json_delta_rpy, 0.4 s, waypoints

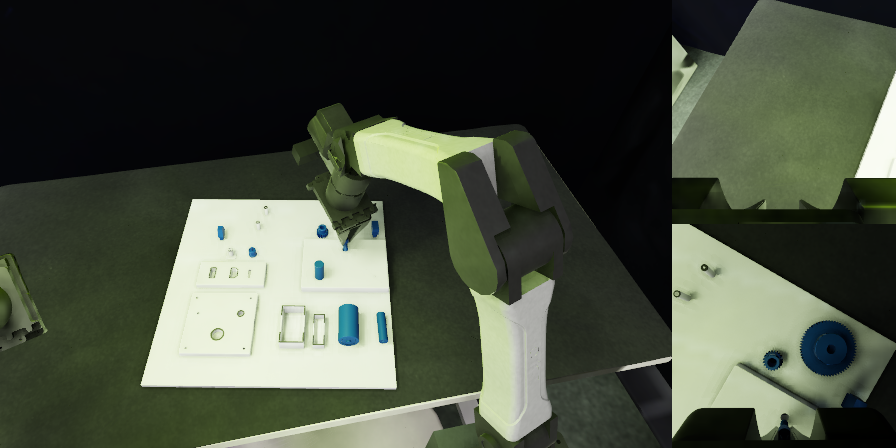R 391 -117 55, 32 11 -94, 32 -95 0, 10. L 237 330 157, 62 21 -76, 32 -95 0, 31. Camera -115 1 703, 64 -13 -76, -19 -98 0

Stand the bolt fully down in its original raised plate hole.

{"right": {"position": {"x": 1.2, "y": 0.4, "z": -5.5}, "rotation": {"roll": 0.0, "pitch": -0.1, "yaw": -0.1}, "grip": 0.00}, "left": {"position": {"x": 0.0, "y": 0.2, "z": 0.2}, "rotation": {"roll": 0.0, "pitch": -0.1, "yaw": 0.0}}}
